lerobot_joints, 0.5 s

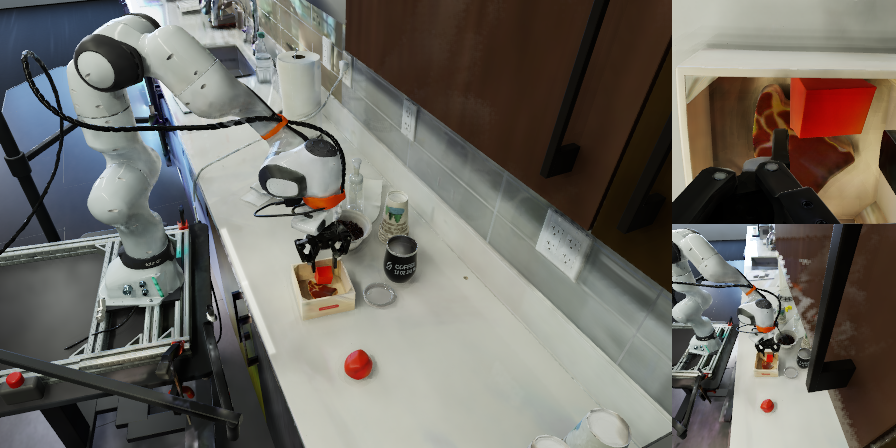R joints -16 0 -7 -142 1 142 64, 438 -178 77, 0 1 -100, 100 3 0, 51. Camera 260 -1049 925, 18 76 -63, 97 -23 0
{"j1.pos": -15.7, "j2.pos": -0.2, "j3.pos": -6.5, "j4.pos": -141.9, "j5.pos": 1.2, "j6.pos": 142.1, "j7.pos": 64.1, "grip.pos": 58}

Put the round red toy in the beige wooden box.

{"j1.pos": -19.4, "j2.pos": 2.7, "j3.pos": -10.5, "j4.pos": -133.7, "j5.pos": 1.6, "j6.pos": 136.4, "j7.pos": 55.9, "grip.pos": 58}
